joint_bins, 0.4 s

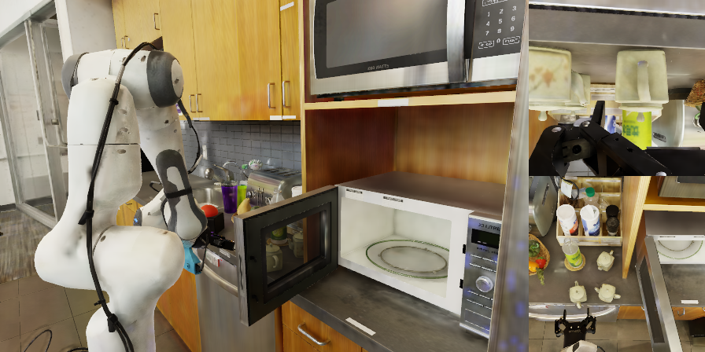R joints 32 6 5 -148 -121 132 154, 491 229 74, 89 -11 -44, 13 99 0, 86. Camera -231 -559 504, 74 65 -19, 65 -76 -4

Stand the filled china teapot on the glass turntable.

123 147 127 140 111 119 139 255
